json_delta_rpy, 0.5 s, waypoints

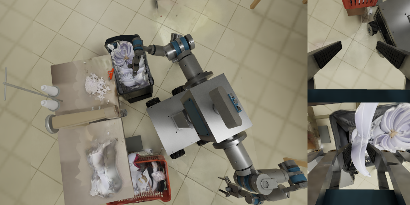R 258 -547 53, 20 -8 -98, -34 -94 1, 42. L 0 613 -104, 34 -15 -93, -43 -90 -1, 91. Base. Camera 306 -41 1394, -7 -14 -99, -90 43 0

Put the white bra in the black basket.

{"right": {"position": {"x": -5.5, "y": 6.6, "z": -143.1}, "rotation": {"roll": 0.0, "pitch": -0.1, "yaw": 0.3}, "grip": 0.00}, "left": {"position": {"x": 0.1, "y": 0.0, "z": 0.0}, "grip": 1.00}, "base": {"forward": -0.1, "left": 0.1, "turn_left": 0.0}}
